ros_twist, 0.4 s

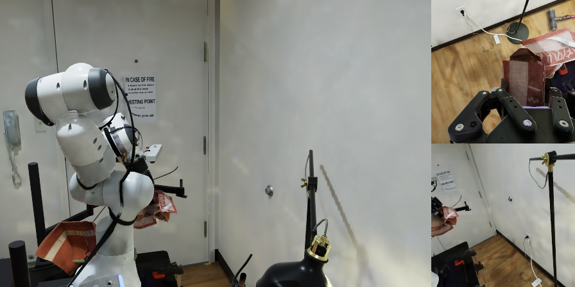R 153 272 232, 38 -10 -92, -33 -94 -4, 54. Camera -24 -1216 850, 26 93 -26, 96 -27 0

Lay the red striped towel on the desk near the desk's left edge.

twist: {linear: {x: -0.102, y: 0.007, z: -0.050}, angular: {x: -0.03, y: 0.15, z: -0.22}}
gripper: {position: 0.014}
